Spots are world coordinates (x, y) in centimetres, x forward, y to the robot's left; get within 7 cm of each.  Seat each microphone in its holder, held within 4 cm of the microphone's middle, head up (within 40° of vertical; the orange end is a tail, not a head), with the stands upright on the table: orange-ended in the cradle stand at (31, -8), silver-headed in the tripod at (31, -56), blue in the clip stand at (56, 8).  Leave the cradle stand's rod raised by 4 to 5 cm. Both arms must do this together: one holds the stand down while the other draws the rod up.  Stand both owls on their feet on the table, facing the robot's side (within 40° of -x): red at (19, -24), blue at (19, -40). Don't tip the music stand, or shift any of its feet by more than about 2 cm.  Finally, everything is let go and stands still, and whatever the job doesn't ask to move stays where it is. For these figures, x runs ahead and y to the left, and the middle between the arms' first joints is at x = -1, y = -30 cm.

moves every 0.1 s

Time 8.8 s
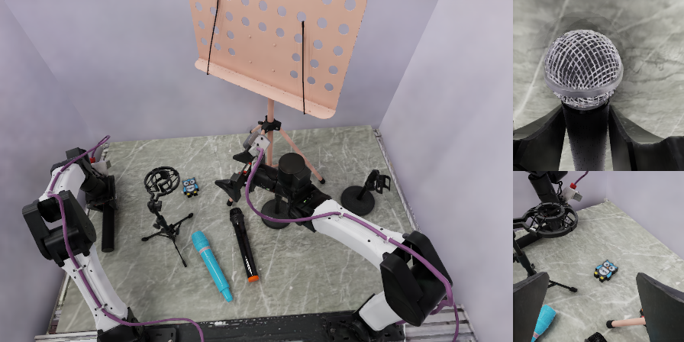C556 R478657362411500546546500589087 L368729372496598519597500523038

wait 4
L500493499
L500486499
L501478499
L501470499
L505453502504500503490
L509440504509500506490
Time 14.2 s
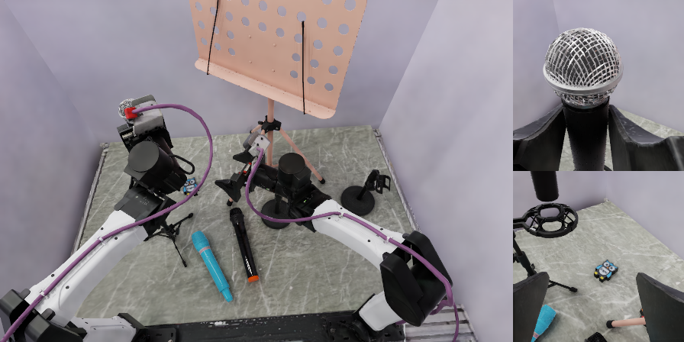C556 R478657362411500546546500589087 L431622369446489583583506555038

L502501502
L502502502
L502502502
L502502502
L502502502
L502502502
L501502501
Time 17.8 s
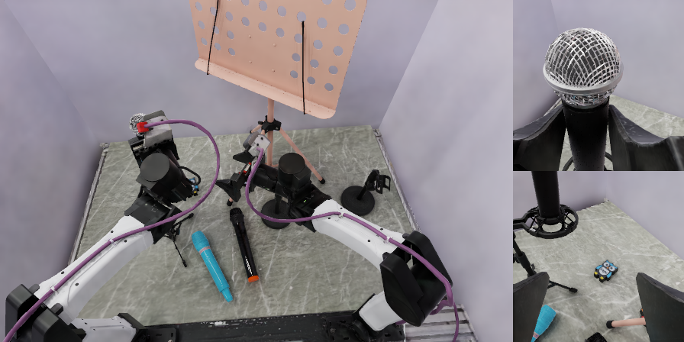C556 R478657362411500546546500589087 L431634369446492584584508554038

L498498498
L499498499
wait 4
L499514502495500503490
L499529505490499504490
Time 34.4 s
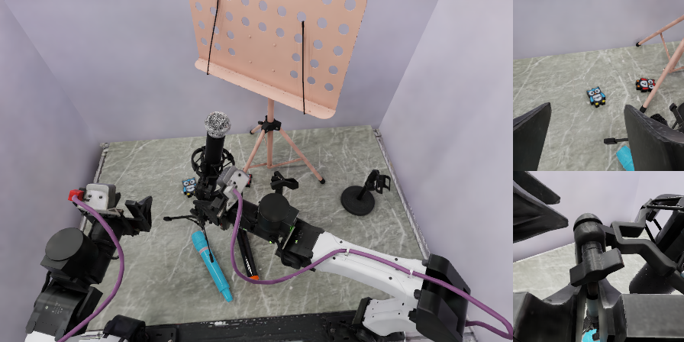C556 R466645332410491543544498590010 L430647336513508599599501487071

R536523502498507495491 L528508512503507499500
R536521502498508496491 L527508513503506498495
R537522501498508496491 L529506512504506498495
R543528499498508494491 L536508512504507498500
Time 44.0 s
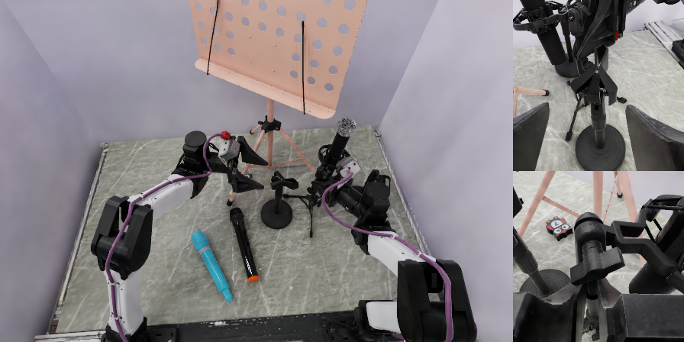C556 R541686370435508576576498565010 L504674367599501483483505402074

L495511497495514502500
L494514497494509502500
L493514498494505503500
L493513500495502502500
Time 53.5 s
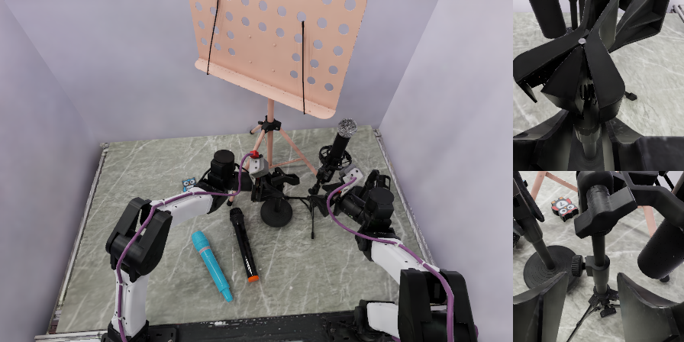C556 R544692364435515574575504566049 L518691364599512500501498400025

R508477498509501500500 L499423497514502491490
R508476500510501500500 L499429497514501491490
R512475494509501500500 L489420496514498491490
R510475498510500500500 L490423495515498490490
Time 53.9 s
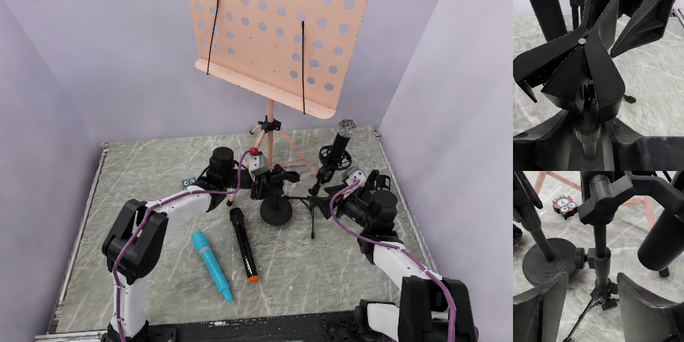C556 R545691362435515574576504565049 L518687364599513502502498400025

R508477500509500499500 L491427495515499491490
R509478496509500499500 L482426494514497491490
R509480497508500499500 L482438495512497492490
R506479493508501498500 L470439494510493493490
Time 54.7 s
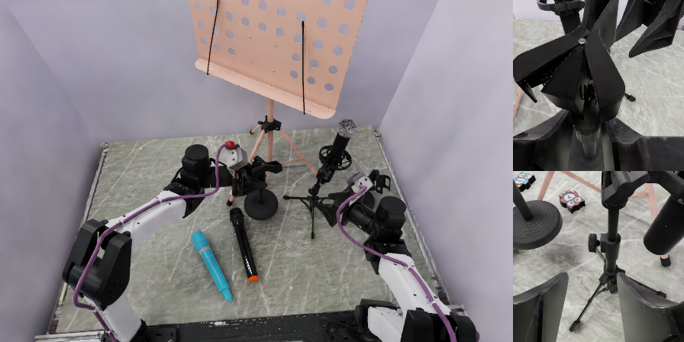C556 R547689355435517574575505566049 L504672362598511517517501401025

R496489500503502498500 L475448496512493493490
R491490497501502497500 L466455494510490494490
R487489494500502496500 L453454494510486494490
R491486497502502496500 L460447496512488493490
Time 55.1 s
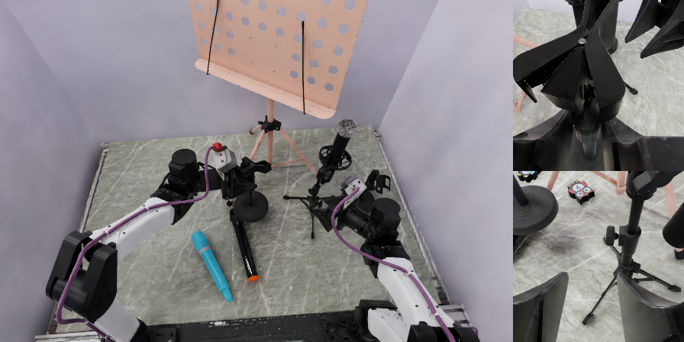C556 R543691351434522571574507567049 L495672361596513526527499404025

R492488500501503495500 L460446499515487493490
R491489501500504495500 L460451500515487493490
R486486501499503495500 L453461500513485494490
R491479505503504496500 L461461501513488494490
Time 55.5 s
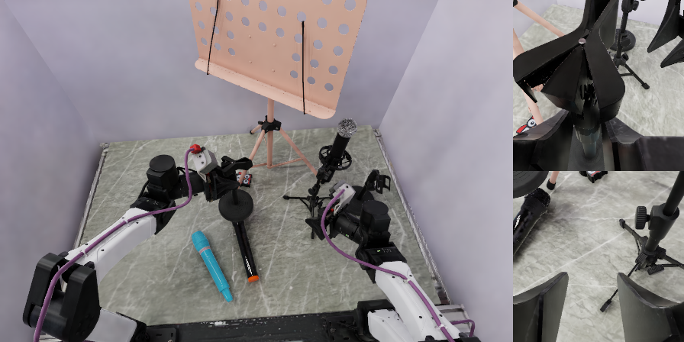C556 R538695346434533568574510567049 L483670361591512540540499408025

R491475508503505496505 L461459505515487494490
R489477509502505495505 L461458505516487495490
R482477507500504495500 L456462505516486495490
R487475510503504497500 L464461504517489495490
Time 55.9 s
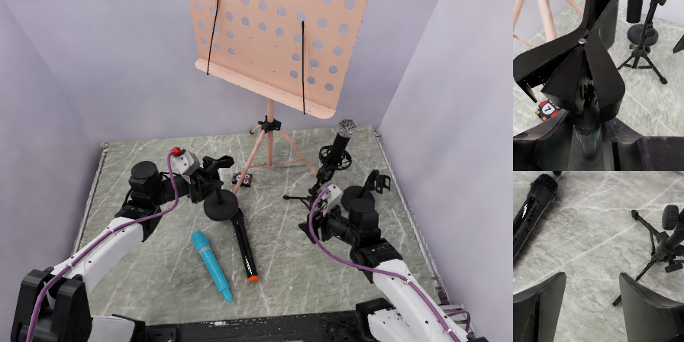C556 R532696343436542564573509568053 L471671363584513552553499415025

R485478511500505497500 L463460506518488496490
R480481511498506497500 L463460506518487496490
R472480510496506496500 L457461507518485496490
R476477512499505498500 L465459506519488497490
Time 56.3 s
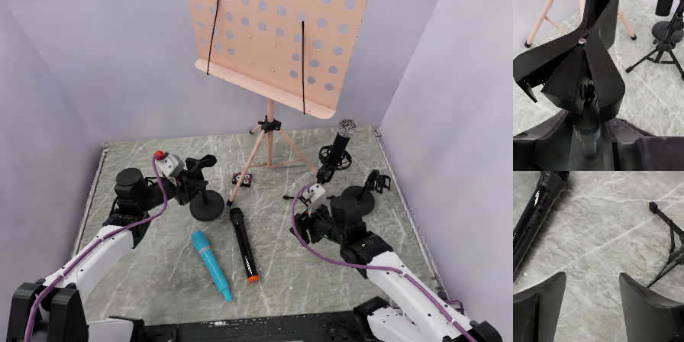C556 R525698341438554558572509569053 L459673365576514564565499424025

R478480513498508498500 L464459508520488497490
R476480513498508498500 L463460507520488498490
R467479513497508497500 L457462508520486498490
R471478514500507499500 L465460506519488498490
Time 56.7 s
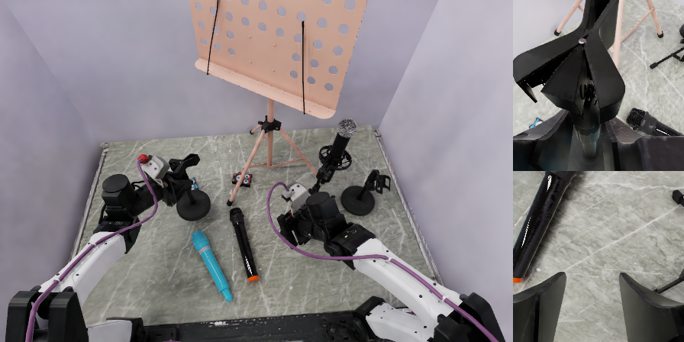C556 R518700338444565551573509568053 L448676367566514574575500433025

R471480514499508499505 L466459507520488499490
R469482513498509498505 L465460507520488499490
R460483513496509497500 L458463508520485500490
R465481513499507500500 L466461507520488500490
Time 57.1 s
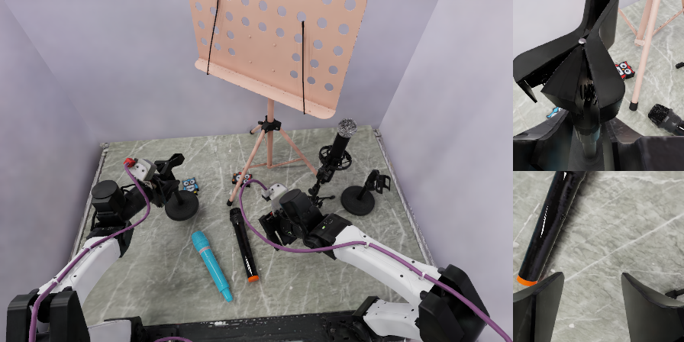C556 R509702336451575545574508567057 L437678369555514582583500444025

R466484512499509500500 L468462508520488501490
R463486510498510499500 L470462509521489501490
R454486510497509497500 L465465511520487501490
R446489508495508497500 L467470512520488501490
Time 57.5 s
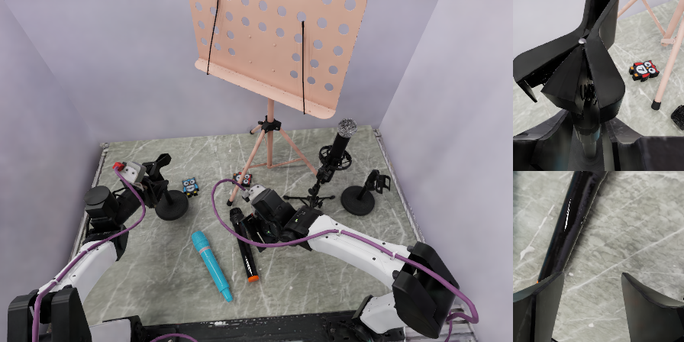C556 R499704334460583538576507565057 L428680370545512589589501455025

R449491506495510496500 L473474512519490501490
R451493505494511495500 L480476511518492502490
R464490507498510498500 L487470508518495502490
R464492505498509498500 L491467507518497502490
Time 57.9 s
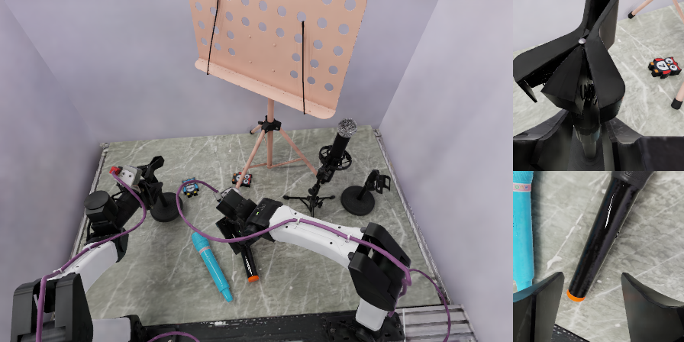C556 R487706332470590530578505562057 L422686372538513592593501462025

R463493503497509497500 L493466507519498502490
R455493504497509497500 L494468506519499502490
R449497501496508497505 L495480505516499502490
R455500497496509496505 L495487503513499502490
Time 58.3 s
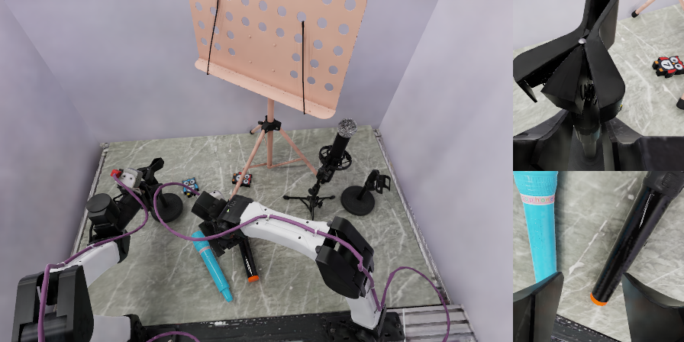C556 R475709329479595524580503560060 L422690372537512592593500463025

R462498499497509497500 L496486503513499502490
R467497500498509498500 L496486503512499502490
R473495501499508499500 L496481504513500502490
R475493502500507501500 L496484504512500502490
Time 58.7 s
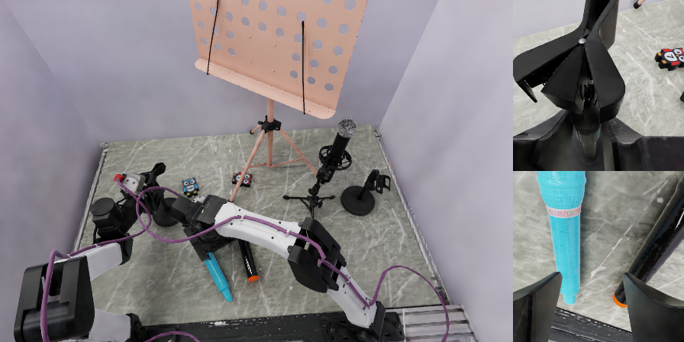C556 R467712327487597518582500557061 L421695372536513592593500464025

R478493503501506502500 L497487503510500502490
R480493502502506503500 L497490502508500501490
R480493503502505503500 L497493500506500501490
R479493504502505504500 L497495499504500501490
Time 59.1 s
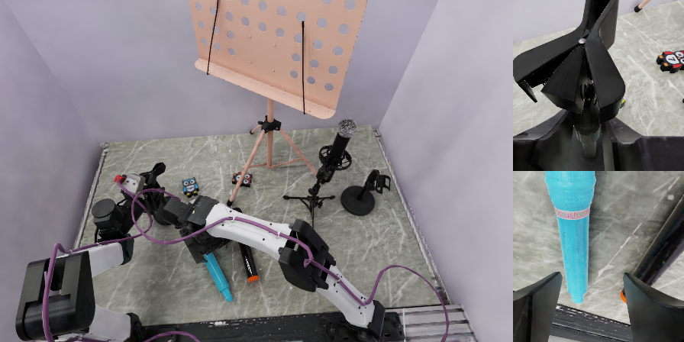C556 R465713325491598516583499556061 L421695373536511593593501464025

R478493505503505505500 L497498498503500501490
R479494504502505505500 L497501497501500501490
R480493503502504505500 L498503497
R480492504503504506500 L498503497
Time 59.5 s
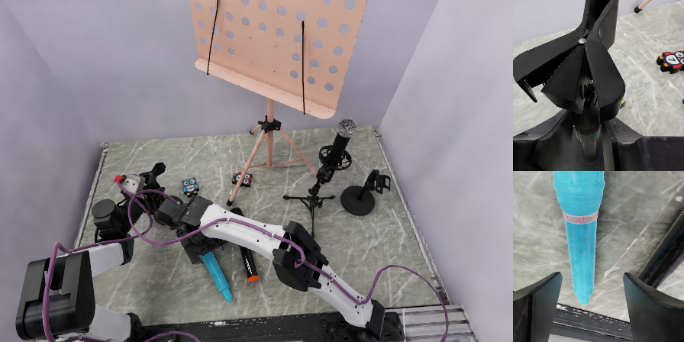C556 R463713325492599515584498555061 L421695373536510593593501464025

R483492505503504506500 L498502497
R485491506504504506500 L498502497
R484490507504504507500 L497503497
R484491508504503507500 L497502497
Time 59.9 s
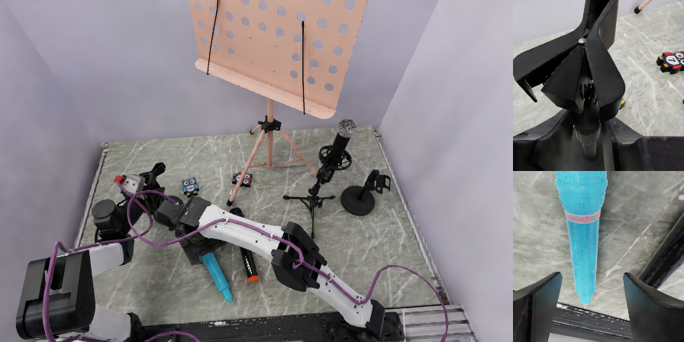C556 R462713324493599515584498554061 L421695373536510593593501464025

R484491508504503507500 L498503497
R486492507504503506500 L498502497
R489495505503502505500 L498503497
R493498504503501503500 L498503498
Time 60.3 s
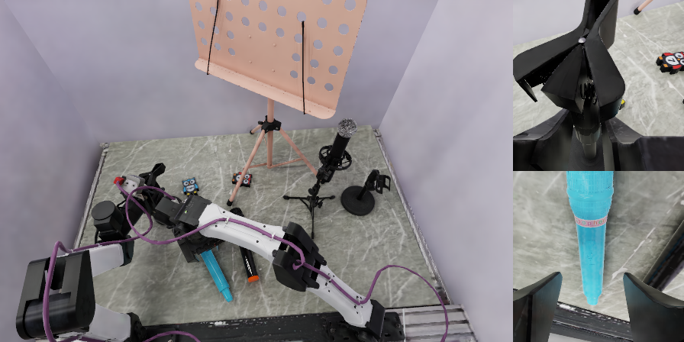C556 R460711325489598517585501552061 L421695372536509593593501464025

R496500503 L498503498
R498500503 L499503499
R500500502 L499503499
R502500502 L499503499
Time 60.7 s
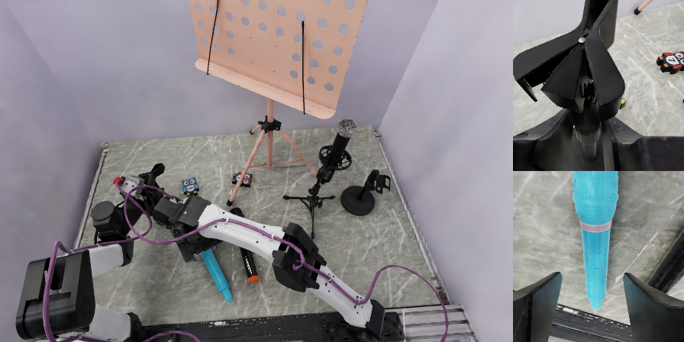C556 R458711326487598518585502552061 L421695372536509593593501464025

R502500501 L499503499
R502500500 L499503499
L500503499
L500503499
L500503499
L500503499
L500503499
L500502499
L500502499
L500503499
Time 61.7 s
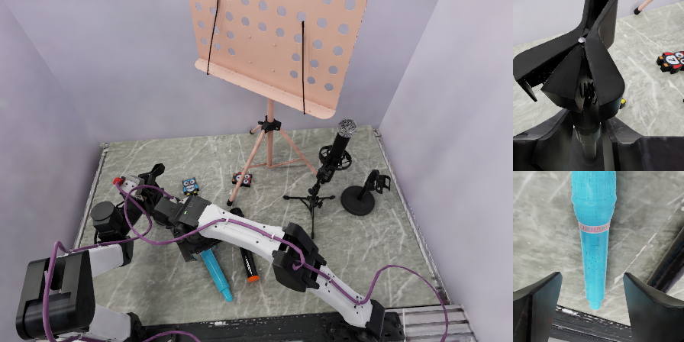C556 R458711326487597519585501552061 L421695372536509593593502464025

L500503499
L500502500
L500502500
R501511501499501500500 L500489502504500501490
R502522502 L500476505509500502490
R498529504 L500479505508500501533
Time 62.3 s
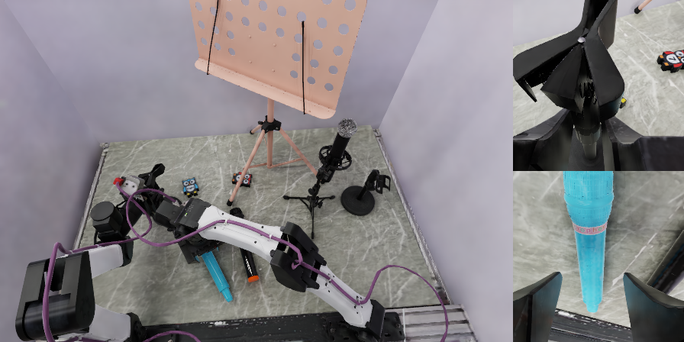C556 R460716325491598517585499552061 L421695372536509593593503463025

R491528507 L500481505507500501533
R485522510502500505500 L500484504506500500531
R487525510501500504500 L501485503504500497500
R492530509 L498484494504500496500
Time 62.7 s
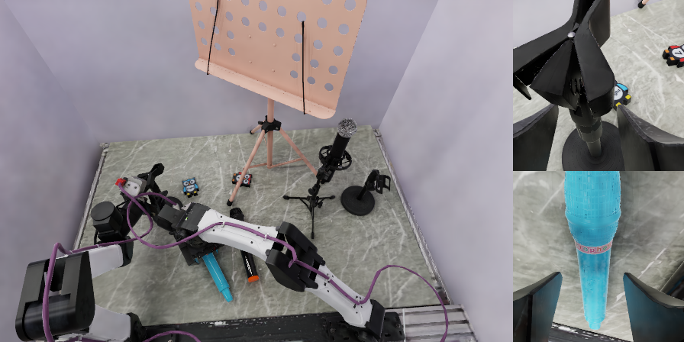C556 R458722326489598518585500552061 L420696371535511593593507464057

R493531509 L494483485504500495500
R494522508 L491480478505500495500
R495514507 L493476477506502495500
R497507506500500501494 L495474481507504495500
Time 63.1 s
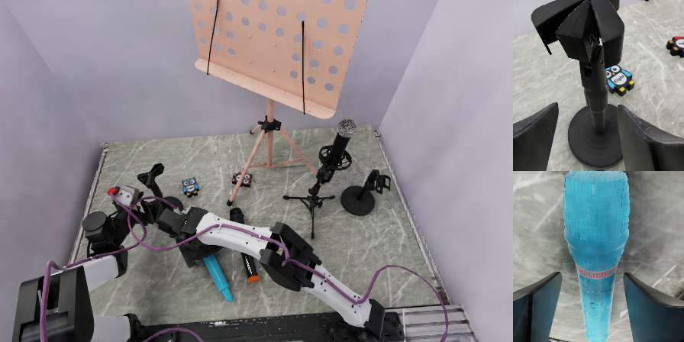C556 R457727327489598518585500552061 L415696364532511594594507467057

R498505505500500501494 L497477484506505495500
R499505505500500501460 L494476492505508495505
R499505505500500501460 L492474498505510495505
R499505505500500501460 L494469499505516495509
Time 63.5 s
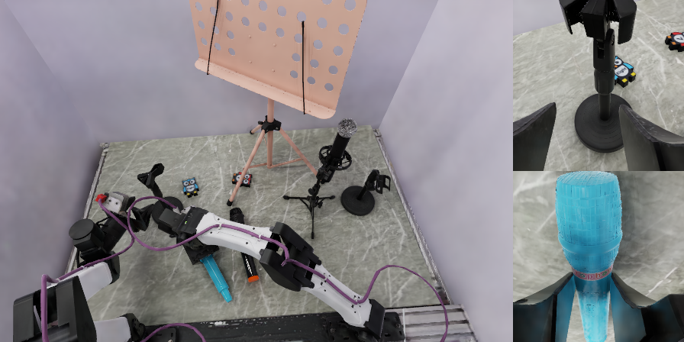C556 R456727327488598518585501552033 L410695359534511593594505465062

R500505504500500500468 L497461500507521494506
R500505504500500500468 L506458501506524494509
R500505504500500500468 L513462500504523493506
R500504504 L518467499502521493500
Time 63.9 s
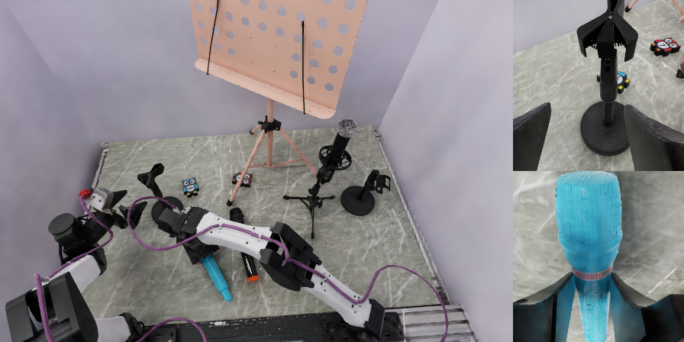C556 R456727327488598518585501553033 L409687359548506587587506452071

R500504503 L517471498502518493500
R500504503 L512475500500514493500
R500504503 L509476503500512493500
R500504503 L507475505500511494500
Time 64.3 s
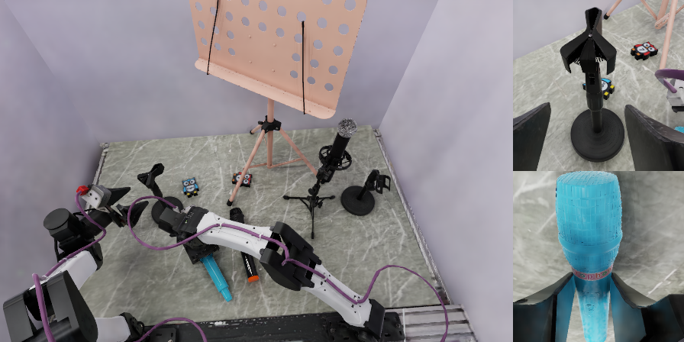C556 R456727327487598518585501553033 L411684359558504581581505442072

R500504502 L506475506500510494500
R500504502 L505477505499508494500
R500504502 L504480504499506494500
R500504502 L503484503499505495500
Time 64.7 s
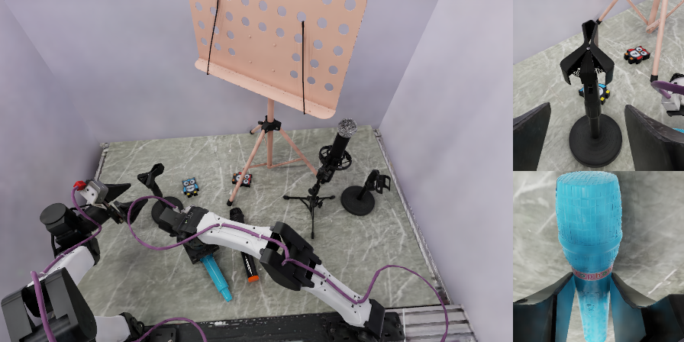C556 R456727327487598518585501553033 L412681360562503579578504438072

R500504502 L503485503499504495500
R500504502 L502485504500503496500
R500504502 L502484504500503496500
R500504502 L501486504500503496500
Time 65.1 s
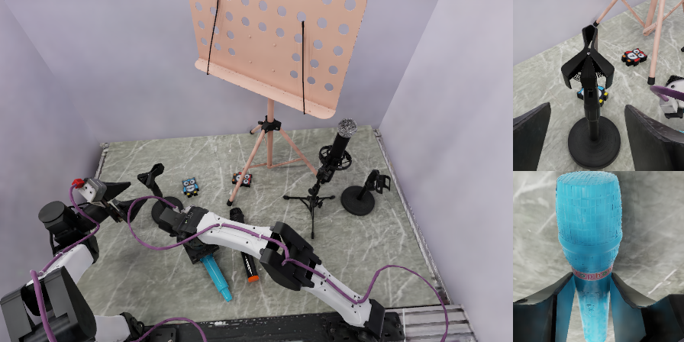C556 R456727327487598518585501553033 L412679360563503577577502437072

R500504502 L502490502500502497500
R500504502 L502495500
R500504502 L501497499
R500504502 L501498500
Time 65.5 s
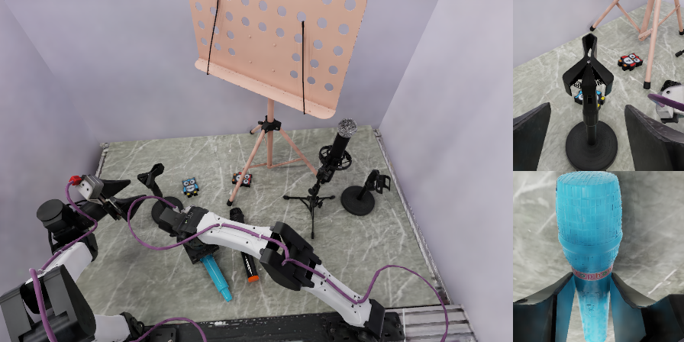C556 R456727327487598518585501553033 L412678360565501576576500435072

R500504502
R500504502
R500504502
R500504502
R498499503501501501490
R496495505501501502490
R495485505502501503490
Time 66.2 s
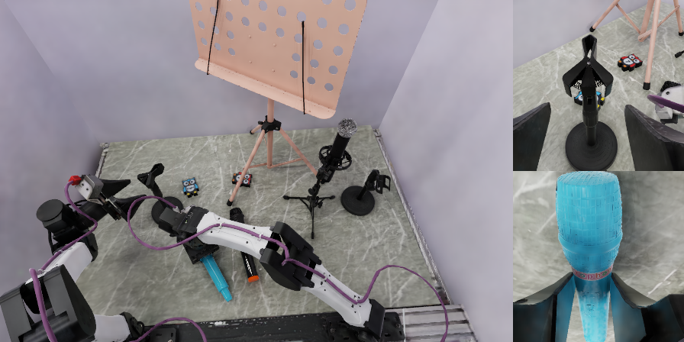C556 R456727328487598518585501553033 L412678360565501576576500435072

R494475505502501504490
R495468505502501504490
R496462503502501504490
R498458509503500504490
